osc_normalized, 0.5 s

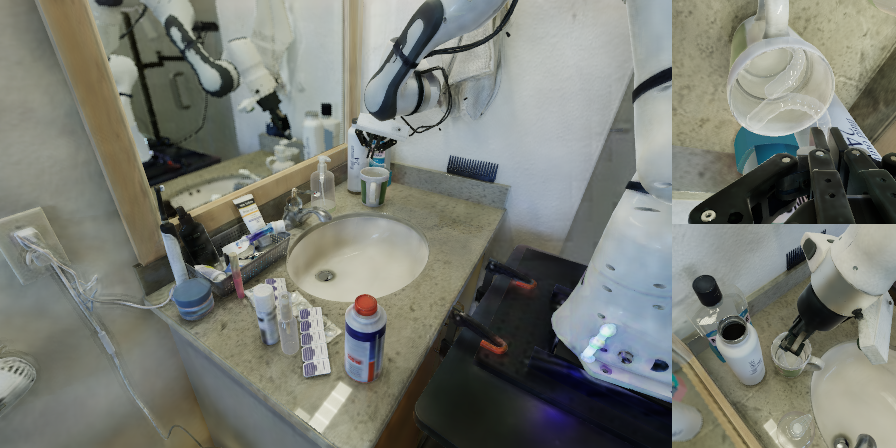R 650 -250 165, 37 -19 -91, 84 49 23, 8. Camera 93 582 499, 56 -66 -51, -77 -64 -1

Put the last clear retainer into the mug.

[0.003, 0.005, -0.293, 0.000, 0.000, 0.000, 0.99]
